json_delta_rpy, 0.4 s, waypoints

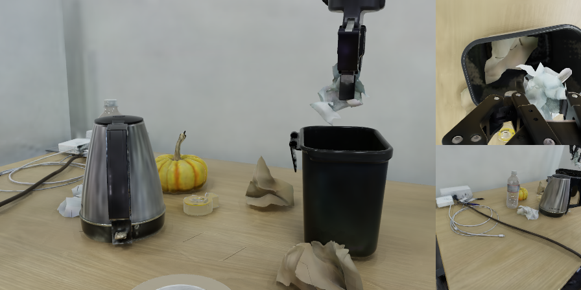R 606 -335 236, 0 0 -100, -100 -6 0, 36. Camera -93 -432 304, 89 40 -22, 41 -91 0

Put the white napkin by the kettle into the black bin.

{"arm": {"position": {"x": 0.9, "y": -3.6, "z": -92.7}, "rotation": {"roll": -0.2, "pitch": 0.2, "yaw": 0.1}, "grip": 0.00}}
